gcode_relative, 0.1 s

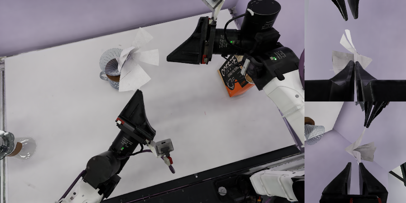R 379 -115 367, 38 92 -12, -54 33 78, 15. L 312 -16 321, 61 -73 30, 32 -12 -94, 0. Camera 138 -3 781, 31 -8 -95, -25 -97 0

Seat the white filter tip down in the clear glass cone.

T1 G91 G1 X1.1 Y2.6 Z-0.2 A0.0 B0.0 C0.0 S16.0
T2 G91 G1 X0.0 Y0.0 Z0.0 A0.0 B0.0 C0.0 S0.0
